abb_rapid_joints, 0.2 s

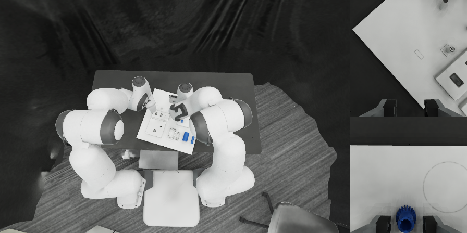R joints 12 29 4 -134 -7 162 86, 483 -94 32, 0 0 -100, -31 -95 0, 32. L joints 4 22 -14 -135 13 156 84, 498 148 79, 0 0 -100, -86 -51 0, 28. Camera 39 -43 1177, 31 1 -95, -2 -100 -1
T_ROB_R: MoveAbsJ [12.5,28.5,4.4,-133.7,-6.8,162.0,85.8], vmax, fine, tool0;
T_ROB_R: g_MoveTo 32.3;
T_ROB_L: MoveAbsJ [3.9,21.8,-14.1,-134.9,13.1,155.7,83.6], vmax, fine, tool0;
T_ROB_L: g_MoveTo 27.9;

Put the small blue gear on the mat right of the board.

T_ROB_R: MoveAbsJ [12.9,29.2,4.0,-133.6,-7.1,162.8,86.1], vmax, fine, tool0;
T_ROB_R: g_MoveTo 31.9;
T_ROB_L: g_MoveTo 29.2;
